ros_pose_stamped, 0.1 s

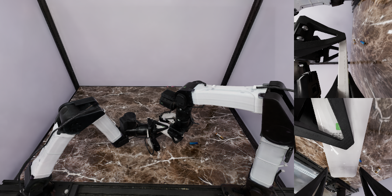R 211 -151 108, -2 -3 -100, 79 -61 1, 72. L 257 -93 100, 9 -100 0, 0 0 -100, 17. Camera -176 -18 657, 77 3 -64, 3 -100 -1
right_pose: {position: {x: 0.2110, y: -0.1511, z: 0.1083}, orientation: {x: 0.898, y: 0.439, z: -0.013, w: 0.010}}
right_gripper: {position: 0.0724}
left_pose: {position: {x: 0.2565, y: -0.0927, z: 0.0996}, orientation: {x: -0.030, y: 0.708, z: -0.705, w: 0.031}}
left_gripper: {position: 0.0174}

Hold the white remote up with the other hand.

right_pose: {position: {x: 0.2127, y: -0.1484, z: 0.1160}, orientation: {x: 0.896, y: 0.443, z: 0.000, w: 0.002}}
right_gripper: {position: 0.0718}
left_gripper: {position: 0.0000}
